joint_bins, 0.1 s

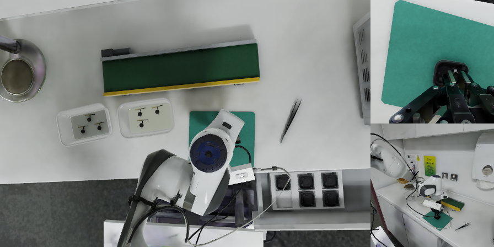R joints -3 3 -15 -133 2 135 -34, 486 -160 33, -1 0 -100, -23 97 0, 12. Camera 549 -210 917, -1 17 -99, 0 -99 -17

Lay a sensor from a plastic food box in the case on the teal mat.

128 128 128 128 128 128 128 0
